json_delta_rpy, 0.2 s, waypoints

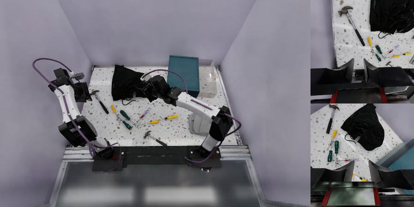R 324 43 218, 60 55 -58, 73 -67 11, 49. L 286 424 212, 43 -5 -90, 15 -98 13, 30. Camera -173 12 964, 49 0 -87, -1 -100 0

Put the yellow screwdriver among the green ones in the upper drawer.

{"right": {"position": {"x": 9.3, "y": 40.9, "z": -0.9}, "rotation": {"roll": 2.4, "pitch": -3.1, "yaw": -4.5}, "grip": 0.52}, "left": {"position": {"x": 3.1, "y": 43.5, "z": -8.6}, "rotation": {"roll": 1.0, "pitch": -0.1, "yaw": 1.3}}}
